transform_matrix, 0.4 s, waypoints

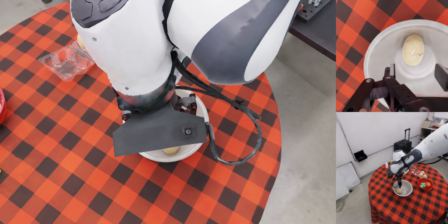R 635 107 114, -17 10 -98, 77 -61 -19, 60. Camera 786 261 599, -32 -32 -89, -73 69 1
matrix: 0.621 0.766 -0.166 0.635 0.783 -0.614 0.097 0.107 -0.028 -0.190 -0.981 0.114; gripper: 0.060

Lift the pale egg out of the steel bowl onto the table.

matrix: 0.636 0.754 -0.162 0.641 0.769 -0.636 0.062 0.104 -0.056 -0.164 -0.985 0.103
